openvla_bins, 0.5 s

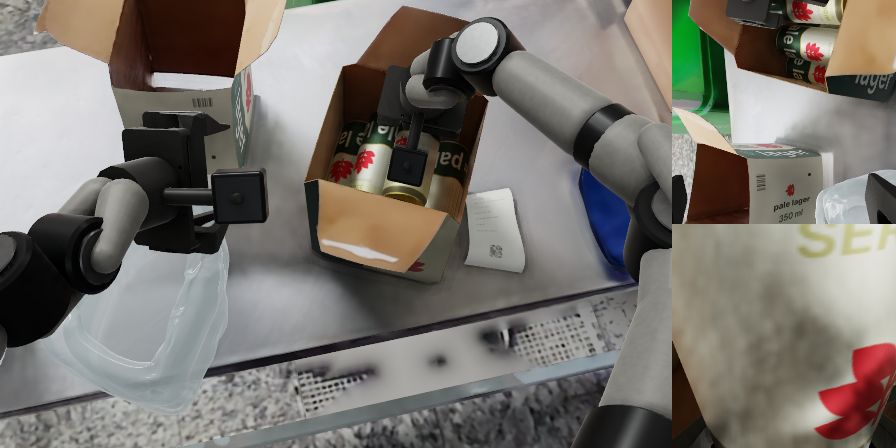R 112 -132 1083, 7 22 97, -97 -22 12, 56. L -108 -50 778, 49 -23 84, 5 97 24, 77. Camera 1100, 0 -44 -90

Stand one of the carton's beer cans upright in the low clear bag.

122 109 90 129 127 128 120 128 128 127 128 128 128 217
